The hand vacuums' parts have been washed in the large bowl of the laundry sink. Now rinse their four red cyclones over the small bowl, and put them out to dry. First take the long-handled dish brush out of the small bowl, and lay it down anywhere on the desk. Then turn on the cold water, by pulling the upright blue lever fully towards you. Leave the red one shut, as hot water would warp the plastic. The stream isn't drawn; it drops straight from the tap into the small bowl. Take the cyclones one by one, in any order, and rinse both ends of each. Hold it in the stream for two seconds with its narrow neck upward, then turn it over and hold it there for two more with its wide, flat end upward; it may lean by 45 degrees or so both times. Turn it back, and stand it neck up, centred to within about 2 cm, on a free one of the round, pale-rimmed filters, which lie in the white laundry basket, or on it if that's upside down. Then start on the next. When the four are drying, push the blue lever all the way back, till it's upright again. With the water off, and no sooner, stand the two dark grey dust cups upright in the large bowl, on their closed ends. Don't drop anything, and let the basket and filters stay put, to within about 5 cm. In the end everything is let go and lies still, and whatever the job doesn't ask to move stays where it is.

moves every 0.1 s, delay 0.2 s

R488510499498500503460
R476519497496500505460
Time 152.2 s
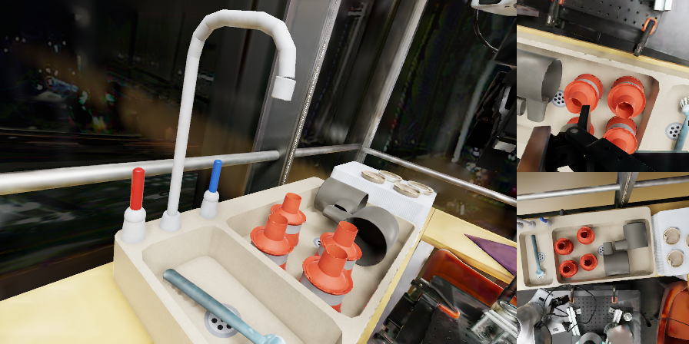C520 R576510332510598515452518414091e675429267

R466528495494500507460
R471524496495500506462
R469526496495500506472
R466526495494500507482
R462528494494500508492
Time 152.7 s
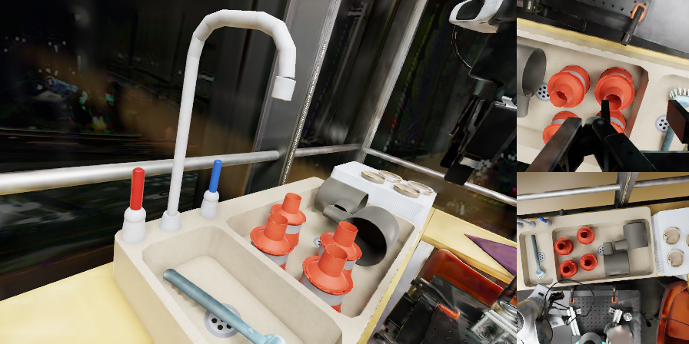C520 R568517331504599510452511413048e670427271

R470522495495500506500
R469524496495500506500
R466525495494500507500
R462528494493500509500
R470522496495500507500
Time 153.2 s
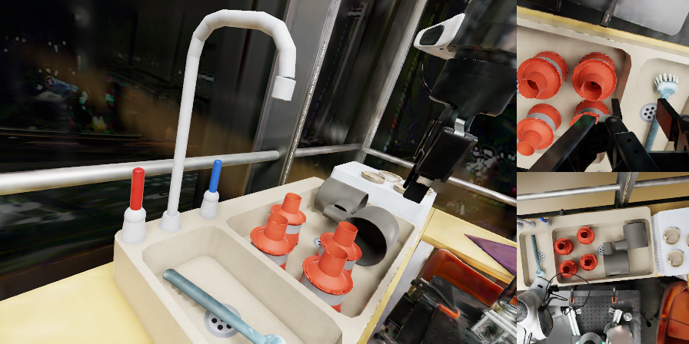C520 R558525330497600505451503413040e663425276

R470524497495500506500
R467526497496499507500
R462529496495499508500
R470523496496499506500
R469525497497500506500
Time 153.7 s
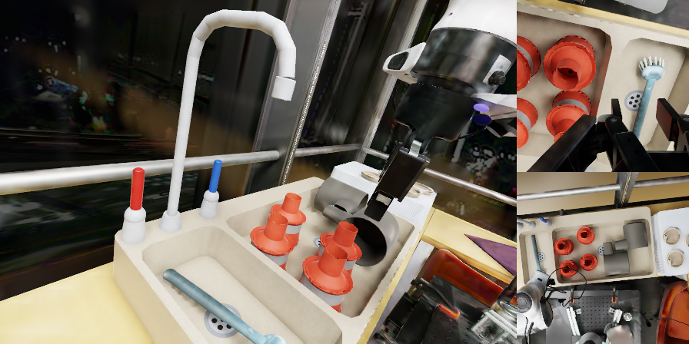C520 R547535328488599500451494413040e655424283

R466526497497500506500
R461529496498500507500
R468523497498500505500
R467526497499501505500
R465528498500502506500
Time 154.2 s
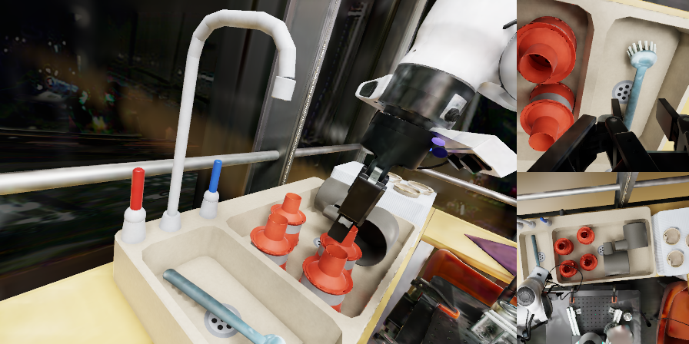C520 R537546327481598498451489414040e645425290

R461532497501503506500
R469525497500503504500
R469528498502504503500
R468530500504505504500
R467533500506506504500
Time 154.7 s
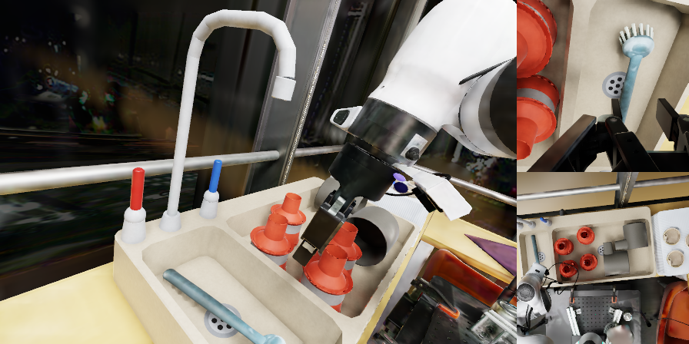C520 R527557326475597499450487414040e633428297

R472529500504505503500
R475527501504505503500
R476522503504505503500
R478519504504505503500
R480516503503504502500
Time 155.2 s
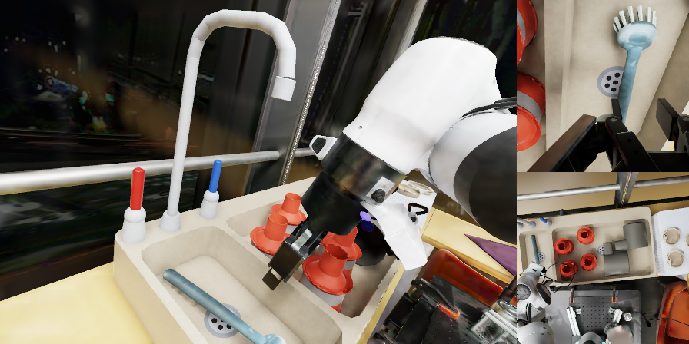C520 R520567325472596506447490416040e623432302

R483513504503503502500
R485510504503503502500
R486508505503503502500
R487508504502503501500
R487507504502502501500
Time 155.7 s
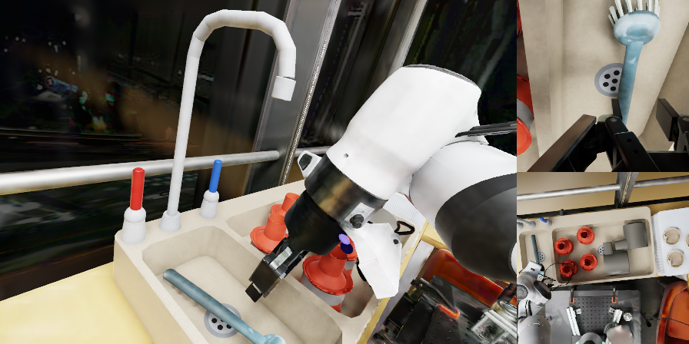C520 R515573324471595510445492417040e616436302

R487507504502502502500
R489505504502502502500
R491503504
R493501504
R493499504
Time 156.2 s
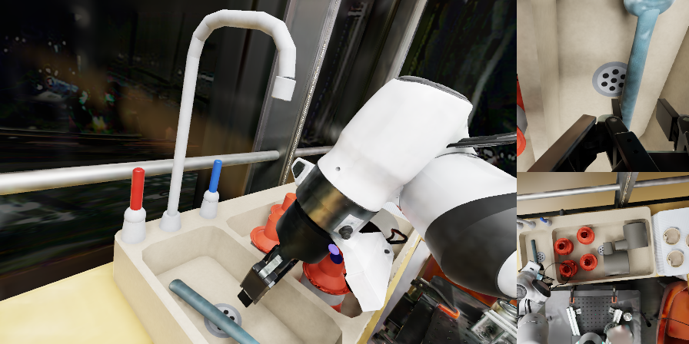C520 R513576324470595512443493418040e612438301

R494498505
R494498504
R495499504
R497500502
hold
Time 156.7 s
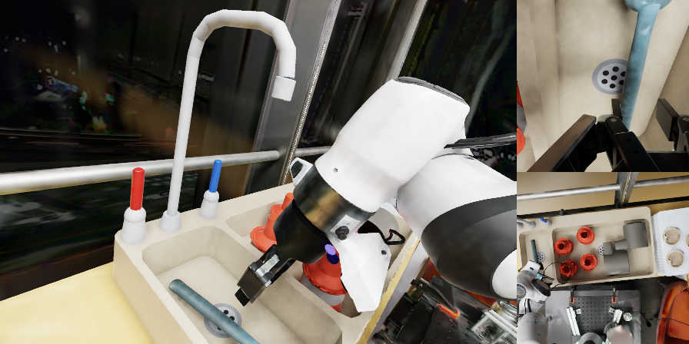C520 R512576325470594513443493418040e612438301

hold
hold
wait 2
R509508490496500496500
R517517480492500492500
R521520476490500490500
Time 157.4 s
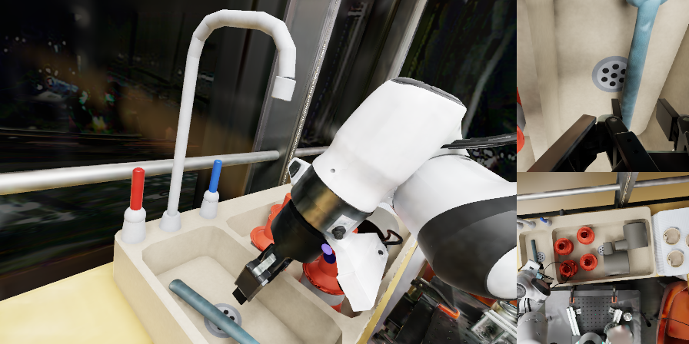C520 R511577325469594514442493419040e611439301

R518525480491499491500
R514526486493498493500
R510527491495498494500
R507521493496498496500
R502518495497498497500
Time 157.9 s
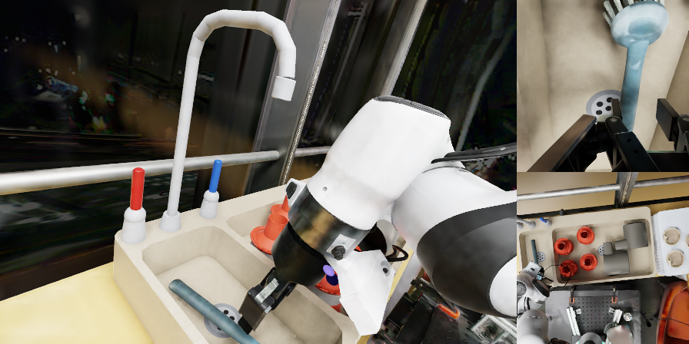C520 R516584319477597506440491420040e609441304

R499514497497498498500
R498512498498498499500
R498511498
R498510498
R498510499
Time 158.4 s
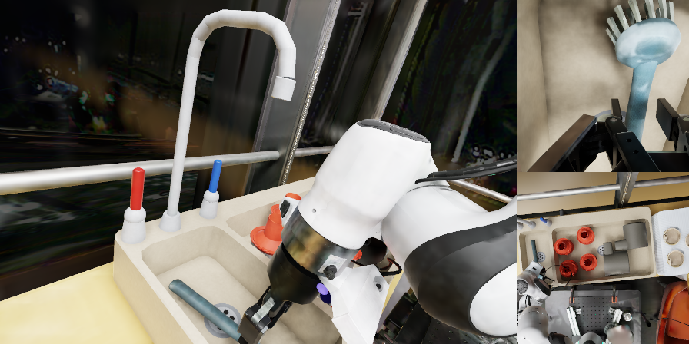C520 R517591318480598504440491420040e605444305

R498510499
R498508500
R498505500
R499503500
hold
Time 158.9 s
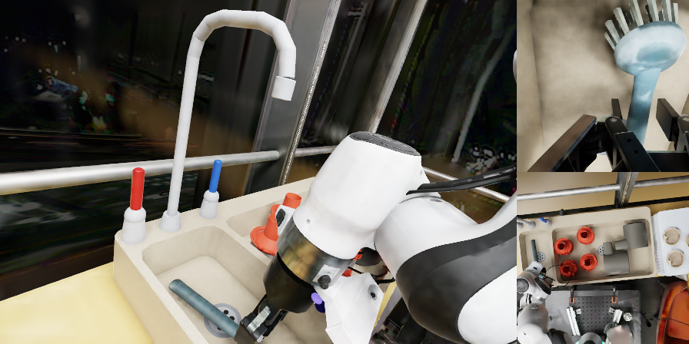C520 R517594318480598503440491420040e603446306

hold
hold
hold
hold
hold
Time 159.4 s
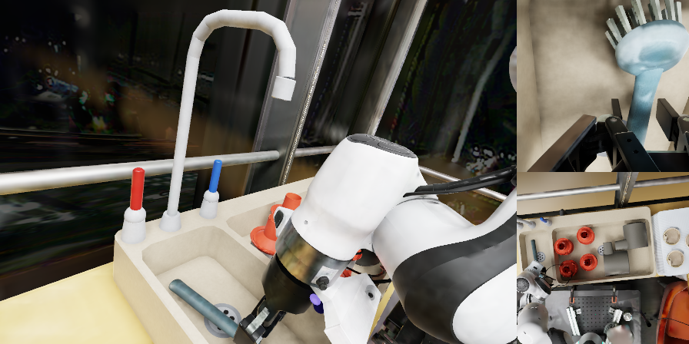C520 R516595318480598503441491420040e603447306

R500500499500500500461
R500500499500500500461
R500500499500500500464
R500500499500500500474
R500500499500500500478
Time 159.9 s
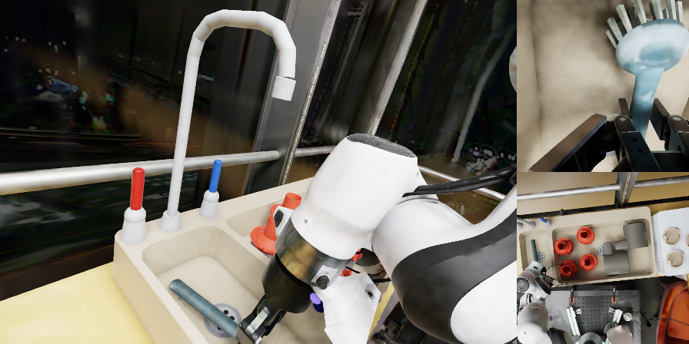C520 R516595318480598503442490419024e603447306

R500500499500500500479
R500500499500500500479
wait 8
R502475501
R503450501
R501426501500501502490
R502410502501500503490
R508428503
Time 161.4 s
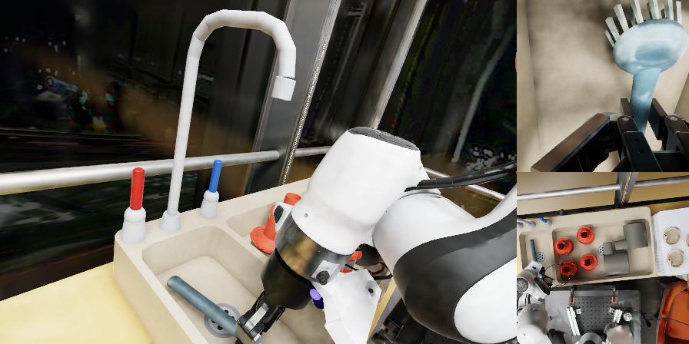C520 R515591317479598502441489420022e605445306

R500443503504501508490
R488457503506503514490
R479472492505505513490
R476482480503506509490
R474487471501507506490
